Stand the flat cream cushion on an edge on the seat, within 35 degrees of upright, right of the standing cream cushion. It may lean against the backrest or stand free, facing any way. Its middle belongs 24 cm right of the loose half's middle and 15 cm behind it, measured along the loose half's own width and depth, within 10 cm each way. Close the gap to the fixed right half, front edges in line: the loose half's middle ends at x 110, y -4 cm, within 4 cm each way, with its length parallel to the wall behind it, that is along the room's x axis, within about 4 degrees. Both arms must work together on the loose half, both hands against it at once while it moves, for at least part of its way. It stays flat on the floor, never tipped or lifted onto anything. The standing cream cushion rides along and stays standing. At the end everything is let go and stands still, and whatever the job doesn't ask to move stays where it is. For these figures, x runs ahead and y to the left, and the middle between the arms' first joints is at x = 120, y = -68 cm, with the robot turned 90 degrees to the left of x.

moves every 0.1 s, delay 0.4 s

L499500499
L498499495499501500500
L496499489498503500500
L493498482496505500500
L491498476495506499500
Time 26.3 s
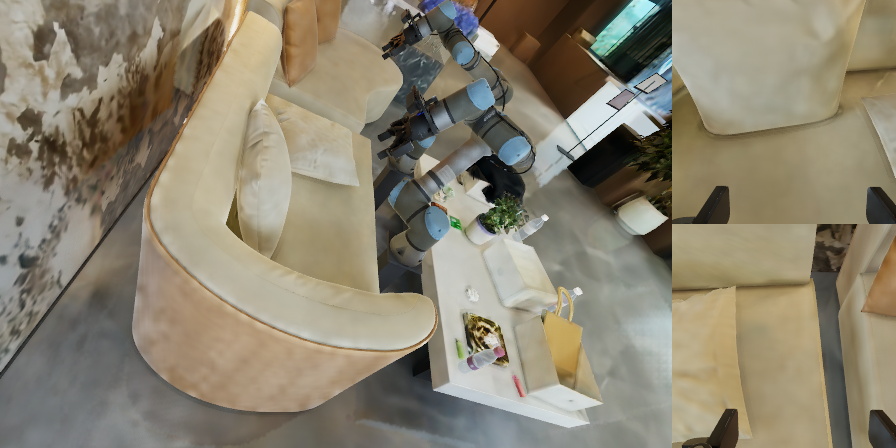C543 R618625641452587505511500599087 L596625459451587506512499599088

L489497471493508499500
L488497464493509499500
L488498459492510499500
L488499453491511498500
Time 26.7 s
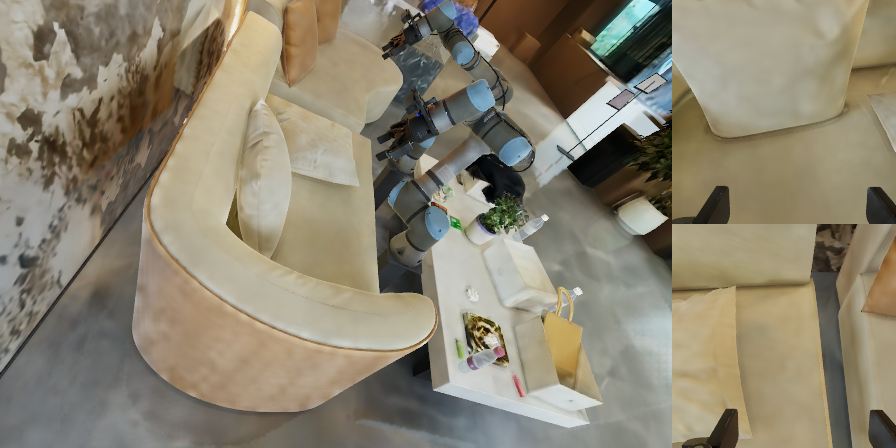C543 R618625641452587505511500599087 L594624454452588506517503598088

L488499449490513498500
L489500444490514498500
L491501440490514498500
L493503436490515497500
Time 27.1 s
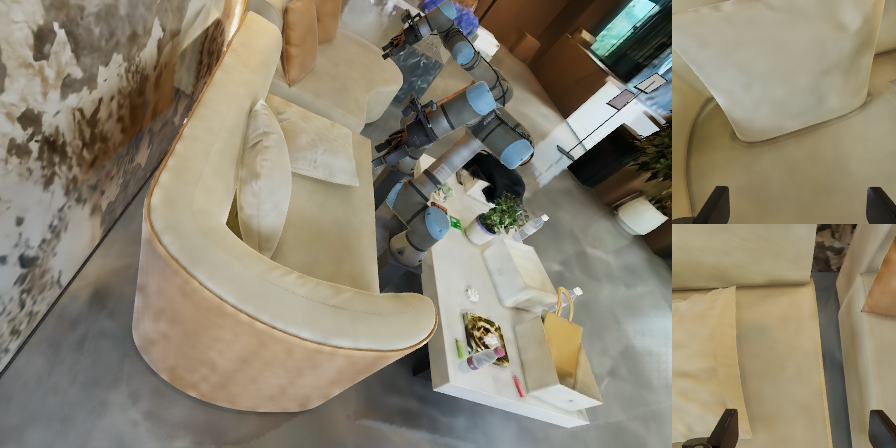C543 R618625641452587505511500599087 L590623439454589502529513595088

L496504432489516496500
L499506429489517496500
L502508427490517496500
L506510425490517496500
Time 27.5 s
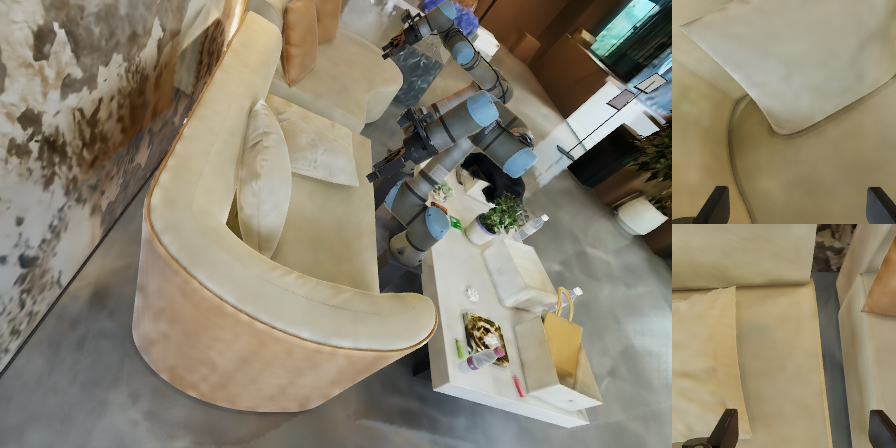C543 R618625641452587505511500599087 L586624418457590499547523585088

L510511424490517496500
L514512424490517495500
L517514424491517495500
L520516425492517495500
